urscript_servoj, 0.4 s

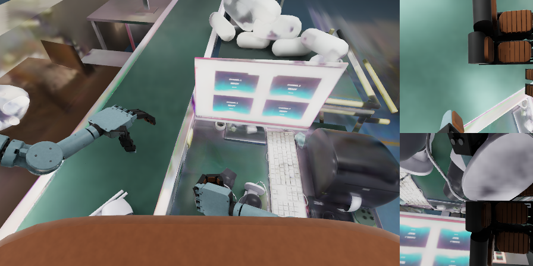R joints 91 -104 57 69 -118 28 -145, 322 -46 107, 70 -44 -56, -57 -82 -7, 25, tips -64 -83 95, -78 -120 115, -58 -138 114, -14 -81 61, 5 -92 52. L joints -153 -49 -147 -101 -123 -53 47, 473 249 216, -18 -4 -98, 97 -15 -17, 122, tips -79 56 118, -108 192 102, -82 203 99, -12 82 60, 8 91 52. Torso joints 191. Base. Camera 62 3 775, 62 2 -79, 1 -100 -1
servoj([1.5949, -1.8206, 1.0020, 1.2038, -2.0655, 0.4854, -2.5315]) # right
rq_move(212) # right
set_thumb([-0.064, -0.083, 0.095]) # right
set_index([-0.078, -0.120, 0.115]) # right
set_middle([-0.058, -0.138, 0.114]) # right
set_ring([-0.014, -0.081, 0.061]) # right
set_little([0.005, -0.092, 0.052]) # right
servoj([-2.6744, -0.8566, -2.5670, -1.7667, -2.1503, -0.9296, 0.8197]) # left
rq_move(44) # left
set_thumb([-0.079, 0.056, 0.118]) # left
set_index([-0.108, 0.192, 0.102]) # left
set_middle([-0.082, 0.203, 0.099]) # left
set_ring([-0.012, 0.082, 0.060]) # left
set_little([0.008, 0.091, 0.052]) # left
set_torso([0.191])
set_base([0.000, 0.000, 0.0000])

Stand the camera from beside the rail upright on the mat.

servoj([1.6209, -1.8400, 1.0438, 1.2239, -2.1291, 0.5203, -2.3661]) # right
rq_move(254) # right
set_middle([-0.059, -0.139, 0.115]) # right
set_ring([-0.014, -0.081, 0.062]) # right
set_little([0.006, -0.092, 0.053]) # right
rq_move(40) # left
set_index([-0.108, 0.192, 0.103]) # left
set_middle([-0.082, 0.202, 0.100]) # left
set_ring([-0.012, 0.082, 0.061]) # left
set_base([0.000, 0.000, -0.0003])
